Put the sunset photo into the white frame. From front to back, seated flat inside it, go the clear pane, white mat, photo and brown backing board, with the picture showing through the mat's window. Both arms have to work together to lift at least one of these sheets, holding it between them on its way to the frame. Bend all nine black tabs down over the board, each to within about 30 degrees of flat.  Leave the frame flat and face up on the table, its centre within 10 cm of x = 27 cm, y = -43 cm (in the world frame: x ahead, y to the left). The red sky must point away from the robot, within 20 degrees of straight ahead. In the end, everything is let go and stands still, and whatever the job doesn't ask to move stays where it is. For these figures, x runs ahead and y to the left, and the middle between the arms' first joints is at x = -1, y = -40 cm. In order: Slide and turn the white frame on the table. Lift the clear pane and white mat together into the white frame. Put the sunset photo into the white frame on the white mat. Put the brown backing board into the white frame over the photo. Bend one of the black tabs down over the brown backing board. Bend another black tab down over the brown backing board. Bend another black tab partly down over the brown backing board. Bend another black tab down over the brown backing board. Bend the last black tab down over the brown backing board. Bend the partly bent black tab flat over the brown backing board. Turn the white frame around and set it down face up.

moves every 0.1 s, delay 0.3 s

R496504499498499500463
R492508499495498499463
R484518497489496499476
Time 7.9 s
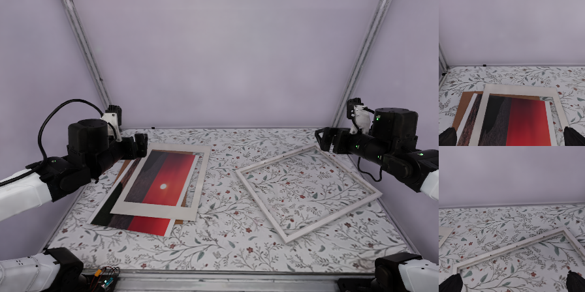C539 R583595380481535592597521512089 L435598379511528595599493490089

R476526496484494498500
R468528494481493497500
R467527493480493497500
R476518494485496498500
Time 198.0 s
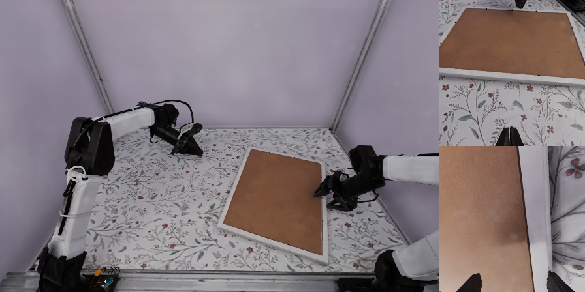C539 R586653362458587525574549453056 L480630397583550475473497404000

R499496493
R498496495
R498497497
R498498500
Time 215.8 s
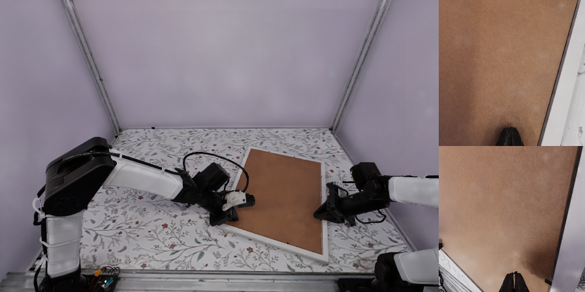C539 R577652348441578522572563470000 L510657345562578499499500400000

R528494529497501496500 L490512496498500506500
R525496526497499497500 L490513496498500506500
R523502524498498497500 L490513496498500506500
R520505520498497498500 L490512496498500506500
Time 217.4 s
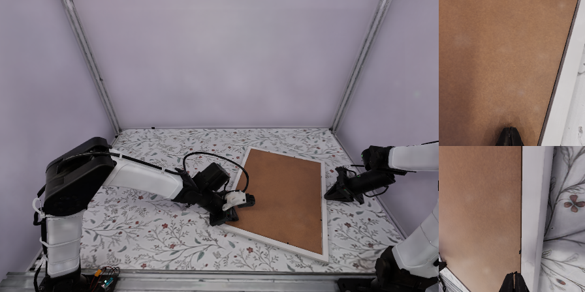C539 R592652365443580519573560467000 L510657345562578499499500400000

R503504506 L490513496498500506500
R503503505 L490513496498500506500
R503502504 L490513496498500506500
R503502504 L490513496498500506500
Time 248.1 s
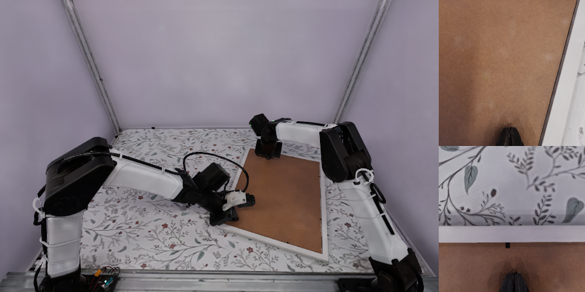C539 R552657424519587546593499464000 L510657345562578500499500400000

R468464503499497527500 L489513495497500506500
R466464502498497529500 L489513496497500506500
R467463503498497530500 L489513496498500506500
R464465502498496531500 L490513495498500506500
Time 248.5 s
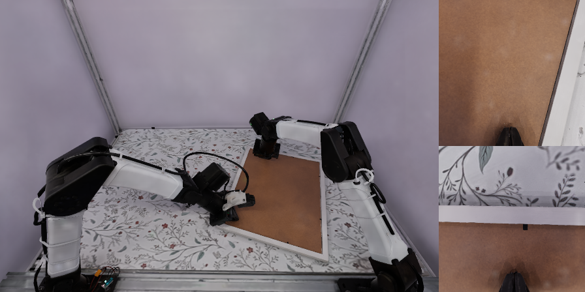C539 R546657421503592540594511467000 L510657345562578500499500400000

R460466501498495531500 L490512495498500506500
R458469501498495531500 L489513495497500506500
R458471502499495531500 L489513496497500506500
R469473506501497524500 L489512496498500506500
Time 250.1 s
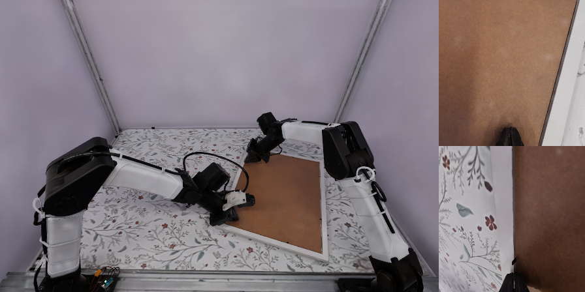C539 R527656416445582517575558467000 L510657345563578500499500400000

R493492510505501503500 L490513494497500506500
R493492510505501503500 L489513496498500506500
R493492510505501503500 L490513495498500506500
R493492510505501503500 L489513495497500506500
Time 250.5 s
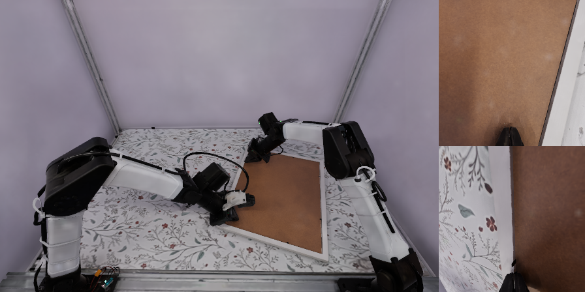C539 R527656417443580517573559466000 L510657345563578500499500400000

R493493509505500503500 L489513495497500506500
R494494507504500502500 L489513496497500506500
R496494504 L489513495497500506500
R498494503 L489513495497500506500
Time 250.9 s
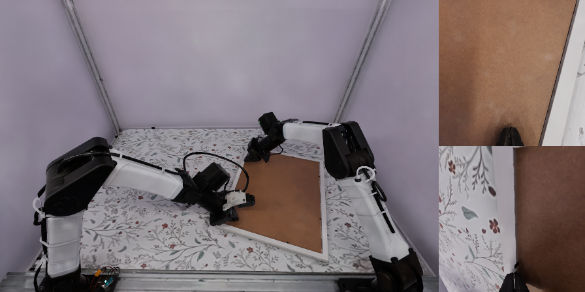C539 R526656418441579519572561467000 L510657345563578500499500400000

R500494503 L490513494497500506500
R501495502 L490513494497500506500
R502496500 L490513494497500506500
R502497500 L489513495497500506500
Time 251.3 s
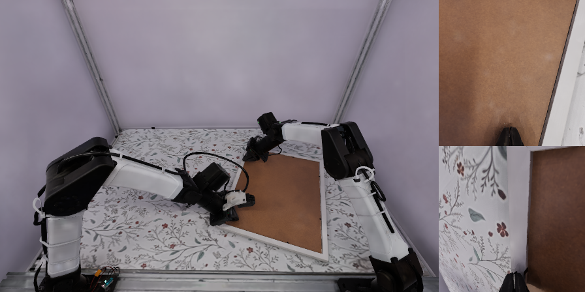C539 R525655419440578520571563469000 L510657345563578500499500400000

R502497500 L489513496497500506500
R502496500 L489513495497500506500
R501496499 L490513495497500506500
R501496499 L490513494497500506500
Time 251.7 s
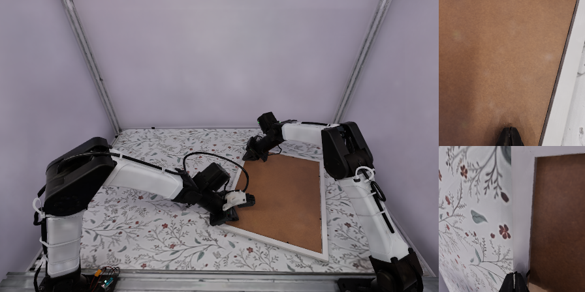C539 R525655419440578521571563469000 L510657345563578500499500400000

R501496500 L490513495497500506500
R500495501 L489513495497500506500
R500496501 L489513495497500506500
R500496501 L489513495497500506500
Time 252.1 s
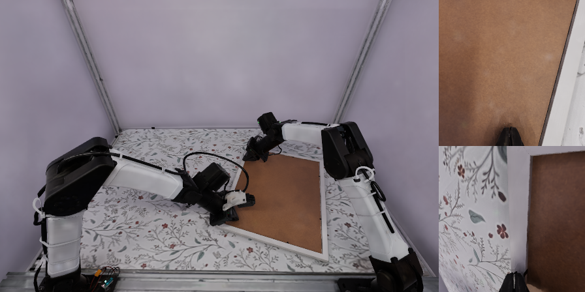C539 R525656419441578520571562468000 L510657345563578500499500400000

R500498500 L490513494497500506500
R500498500 L489513495497500506500
R500498500 L490513495497500506500
R500498500 L489513495497500506500
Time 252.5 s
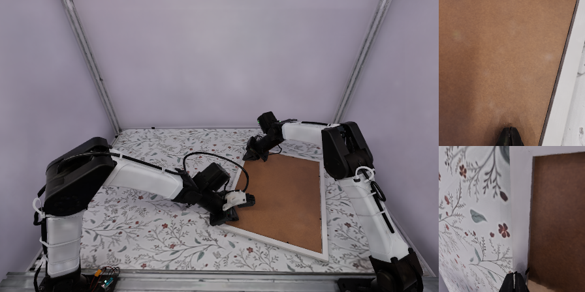C539 R525655419441578520571562468000 L510657345563578500499500400000

R500498500 L490513494497500506500
L490513495497500506500
L489513495497500506500
L489513495497500506500
L490513495497500506500
L490513495497500506500
R500501506 L490513495497500506500
R500504511 L489513495497500506500
R500507510 L489513495497500506500
R500513507 L490513495497500506500
R502526500497499499500 L490513494497500506500
R503531498496499498500 L490513494497500506500
R505532497496499498500 L490513495497500506500
R506532496496499498500 L489513495497500506500
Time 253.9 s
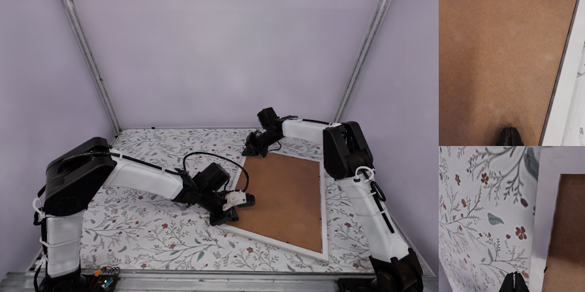C539 R524651422440576523570565470000 L510657345563578500499500400000

R509533495496499498500 L489513495497500506500
R510532494497499499500 L490513495497500506500
R511530494 L489513495497500506500
R510526495 L489512495497500506500
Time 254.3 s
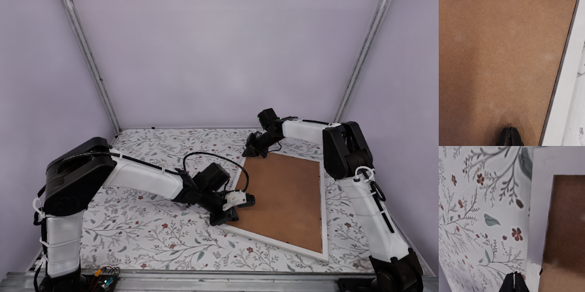C539 R525652421440577523571564470000 L510657345563578500499500400000

R513523493498499498500 L489513495497500506500
R517523491496500497500 L490513494497500506500
R519524490495500496500 L490513494497500506500
R521525490494501496500 L490513494497500506500
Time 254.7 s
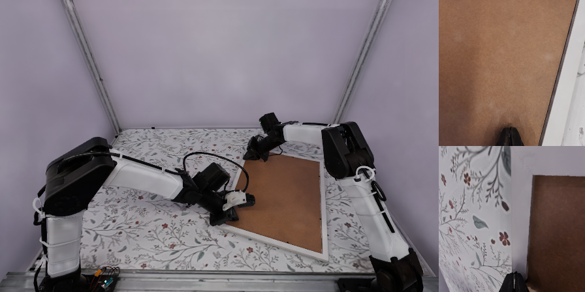C539 R526656421438575523569566472000 L510657345563578500499500400000

R522525489494501495500 L489513495497500506500
R522526488493501495500 L489513495497500507500
R522525488493501494500 L489513495497500507500
R521525489493501494500 L489513495497500507500
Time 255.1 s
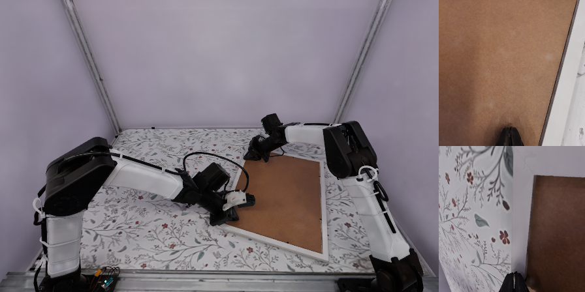C539 R527656421436573524568568473000 L511657345563578500499500400000

R521525489493501494500 L489512496497500507500
R521525488493501494500 L489512496497500506500
R523523488493501494500 L489512495497500506500
R524521488493502494500 L489512495497500507500
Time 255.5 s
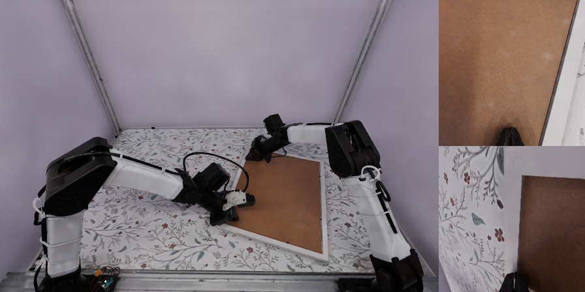C539 R528656420436573524568568474000 L511657345563578500499500400000

R522515489492502494500 L489512494497500507500
R519509490493502494500 L489512495497500507500
R511498492494500496500 L489512495497500507500
R506490493495500496500 L489512495497500507500
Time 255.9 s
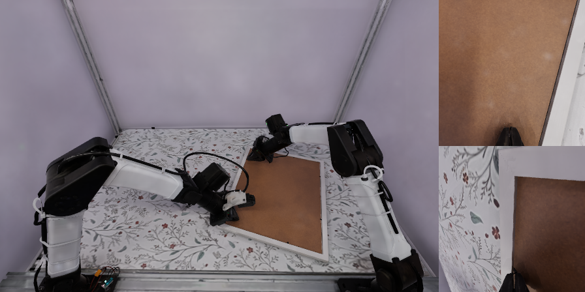C539 R532657420437574524569567472000 L511657345563578500499500400000

R502483496497499497500 L489512495498500507500
R499475499 L489512496498500506500
R494476493 L489512496497500507500
R489479486 L489512496497500507500
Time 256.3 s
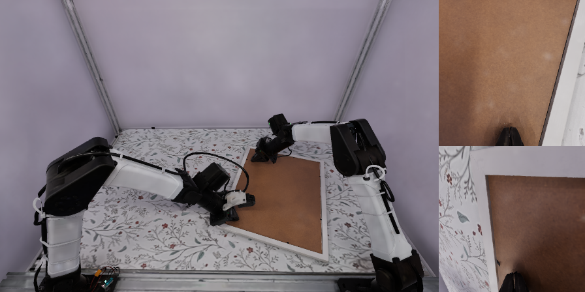C539 R534656418440577521571563468000 L511657345563578500499500400000

R482483475 L489512495497500507500
R473490463499499500500 L489512495498500507500
R470497461 L489512495497500507500
R469503464500500502500 L489512496497500507500
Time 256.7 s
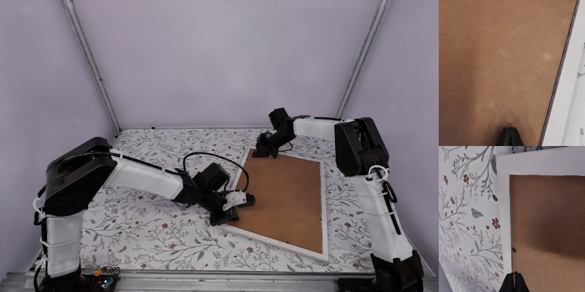C539 R534649418441577522571563469000 L511657345563578500499500400000

R473506471501502503500 L489512496497500507500
R477508476502503503500 L489512495497500507500
R479506482502503503500 L489512495497500507500
R481505489503502503500 L489512495497500507500
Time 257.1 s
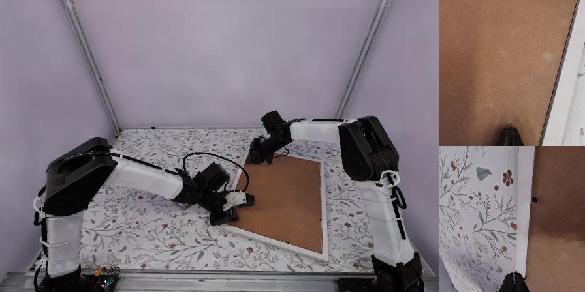C539 R524648403440578519572563470000 L511657345563578500499500400000

R485505492503502503500 L489512496498500506500
R488506494502502502500 L489512495497500507500
R490506494 L489512495497500507500
R490505495 L489512495497500507500
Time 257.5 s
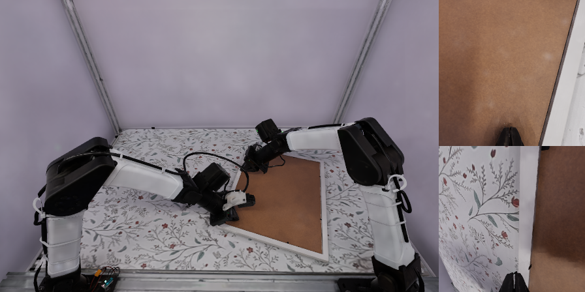C539 R519650398439577520571564469000 L511657345563578500499500400000

R491505494 L489512496498500507500
R493505494 L489512496498500506500
R494506495 L489512496497500507500
R495506497 L489512496497500507500
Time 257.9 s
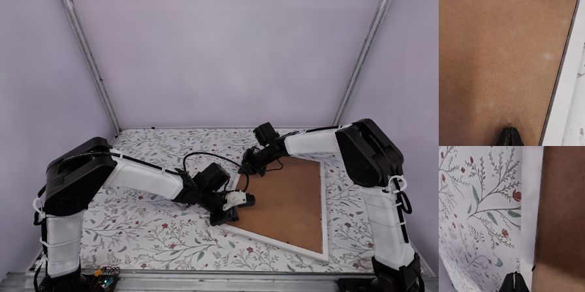C539 R518652396439576521570564469000 L511657345563578500499500400000

R496505498 L489512495497500507500
R496504498 L489512495498500506500
R496504498 L489512495497500507500
R497504497 L489512495497500507500
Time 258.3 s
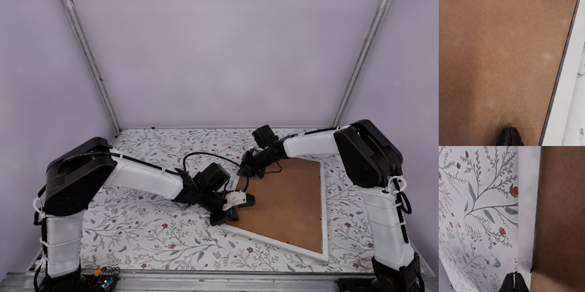C539 R517653395439576521570565469000 L511657345563578500499500400000

R497504497 L489512496497500507500
R497504497 L489512495497500507500
R497504497 L489512495497500506500
R498503498 L489512495497500507500
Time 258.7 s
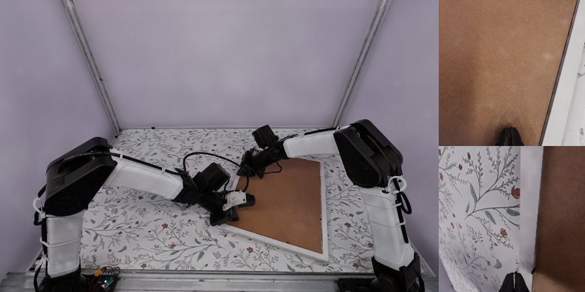C539 R517653395439576522569565469000 L511657345563578500499500400000

R499502499 L489512495497500507500
L489512495497500507500
L489512495497500507500
L489512495498500506500
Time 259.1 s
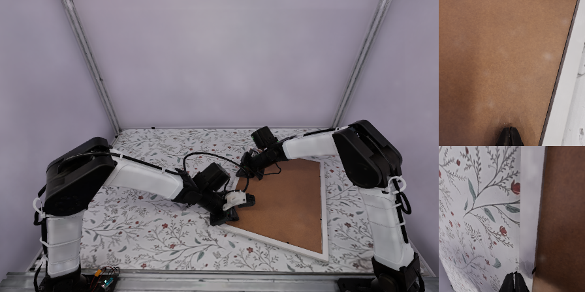C539 R516654394438576522569565469000 L511657345563578500499500400000

L489512495497500507500
R501504503 L489512496497500507500
R502507506 L489512496497500507500
R502510506 L489512496498500507500
R502513505 L489512495498500506500
R502515504 L489512495497500507500
R503518503 L489512496497500507500
R506520501 L489512496497500507500
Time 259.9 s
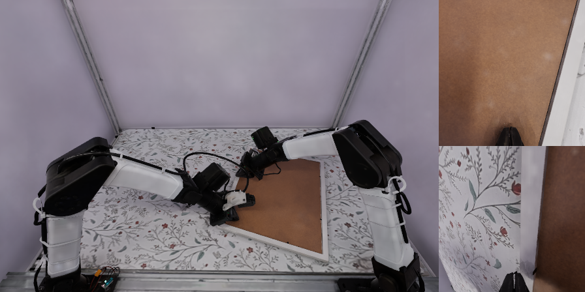C539 R516654395438575523569566470000 L511657345563578500499500400000

R509522499 L489512495498500507500
R512523497497499499500 L489512495497500506500
R513522496497499499500 L489512495497500507500
R513520496 L489512496497500507500
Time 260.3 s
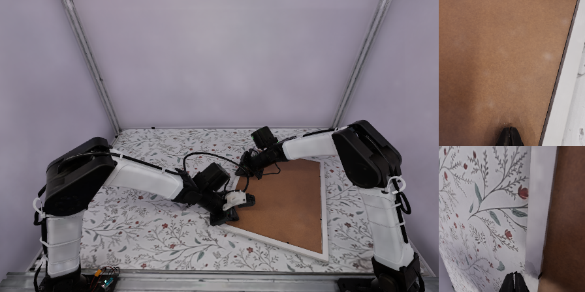C539 R515654395437574524568567471000 L511657345563578500499500400000

R513519496 L489512495497500507500
R516521494498499497500 L489512495498500506500
R518522492497499496500 L489512495497500507500
R520523491496499495500 L489512495497500507500
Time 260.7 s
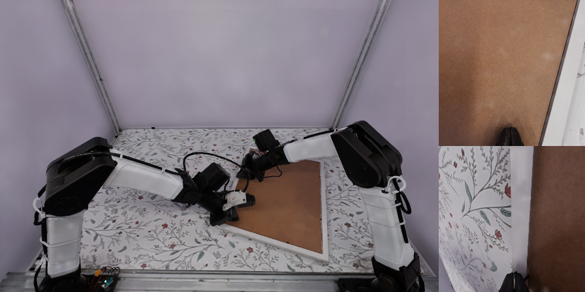C539 R517656395436573523567568471000 L511657345563578500499500400000

R522524491495500494500 L489512496498500506500
R524524490494500494500 L489512495497500507500
R526524489493501493500 L489512495497500507500
R527524489493501493500 L489512496497500507500
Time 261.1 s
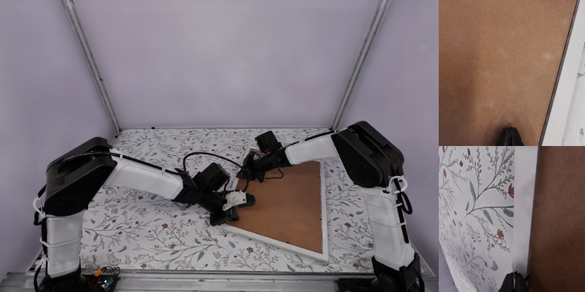C539 R517656395433570525565571474000 L511657345563578500499500400000

R528524489492502492500 L489512496497500507500
R527524489492501492500 L489512496498500507500
R526524489492501492500 L489512495497500507500
R526522488492501492500 L489512495497500507500
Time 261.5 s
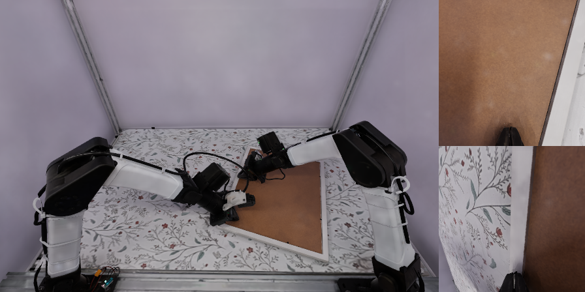C539 R519656394433569525565572475000 L511657345563578500499500400000

R527520488492501493500 L489512496497500507500
R526513489492502493500 L489512495498500507500
R523507490492502493500 L489512495498500507500
R518498492493501493500 L489512495497500506500
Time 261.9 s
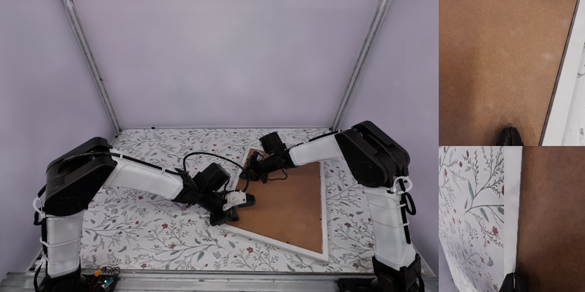C539 R520656394433570525565572475000 L511657345563578500499500400000

R511489494495500494500 L489512496497500506500
R506482497497499496500 L489512496497500507500
R502474502 L489512495497500507500
R508476499 L489512495498500507500
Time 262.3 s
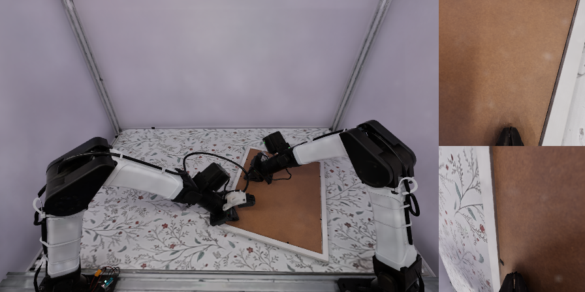C539 R525656392437574522568567470000 L511657345563578500499500400000

R516480495 L489512495497500507500
R529486485 L489512495497500507500
R539494477 L489512496498500506500
R540498475498499498500 L489512495497500507500
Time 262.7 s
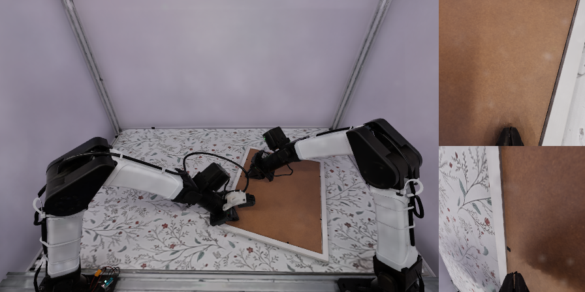C539 R525650392437575522568566470000 L511657345563578500499500400000

R537497473 L489512495497500507500
R534495472499497500500 L489512495498500507500
R533497470498496500500 L489512496497500507500
R530496465498496501500 L488512496497500507500
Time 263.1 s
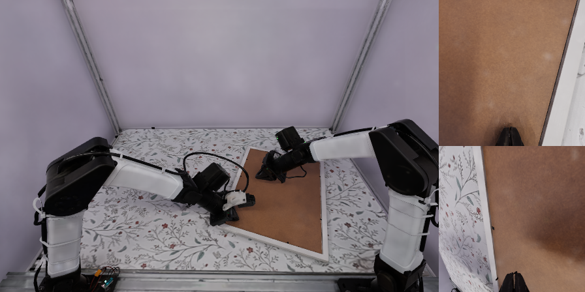C539 R537648386440576525569565468000 L511657345563578500499500400000

R527497461498496501500 L489512496498500506500
R519500464498496501500 L489512495497500507500
R498501470498496501500 L489512495497500507500
R478504477498496501500 L489512495497500507500
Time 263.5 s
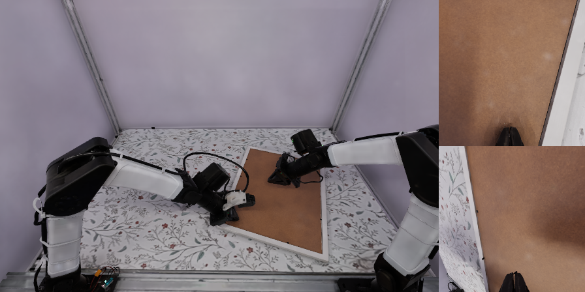C539 R547647377440576525569565468000 L511657345563578500499500400000

R463508482497497501500 L489512495497500507500
R455509488 L489512495497500507500
R459508498 L489512495497500507500
R459511506498503500500 L489512495498500506500
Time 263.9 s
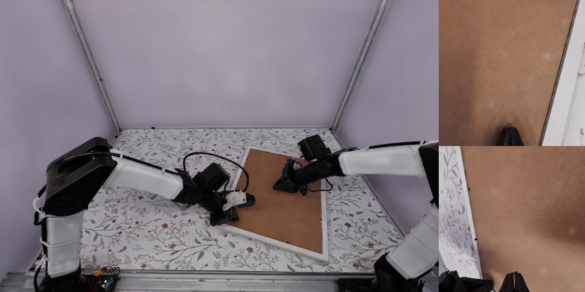C539 R543646368438576522570565471000 L511657345563578500499500400000

R457509512499504500500 L489512495498500507500
R456505515501504501500 L489512496497500507500
R456504515501504501500 L489512496497500507500
R461505514500504501500 L489512496497500506500
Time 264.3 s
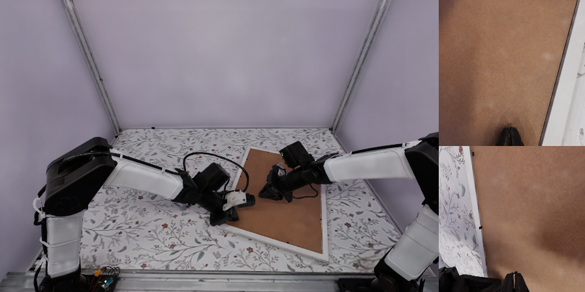C539 R531649366438576519571565471000 L511657345563578500499500400000

R465505514500503501500 L489512495498500507500
R470506512 L489512495498500507500
R480505510 L489512495497500507500
R483506508 L489512496497500507500
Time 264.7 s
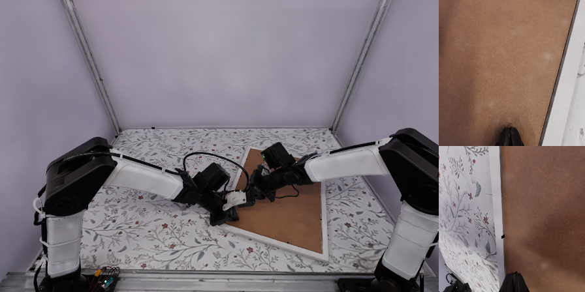C539 R518649368438575521570566471000 L511657345563578500499500400000

R485507508 L489512496497500507500
R484508508 L489512495498500506500
R485509507 L489512495498500506500
R486508507 L489512495497500507500
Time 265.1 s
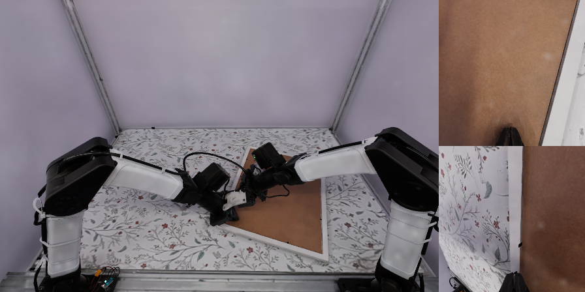C539 R513650369438575522569566470000 L511657345563578500499500400000

R487507507 L489512496497500507500
R489508507 L489512496498500507500
R492510506 L489512495498500506500
R495510505 L489512495497500507500
